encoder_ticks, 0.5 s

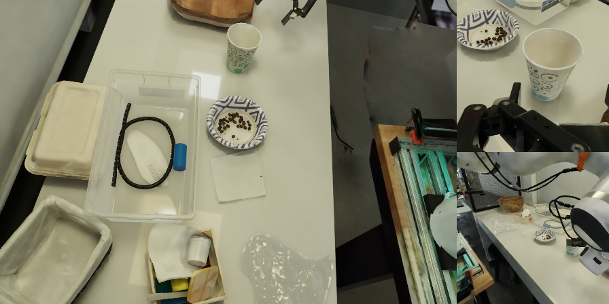R joints -57 58 -17 -68 63 85 44, 438 -521 135, 57 61 -55, 73 -68 0, 88. Camera 631 216 751, -13 -46 -88, -99 -1 15
1403,2707,1852,1276,2767,3018,2549,88

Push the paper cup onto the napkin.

1426,2714,1851,1249,2780,3047,2531,88
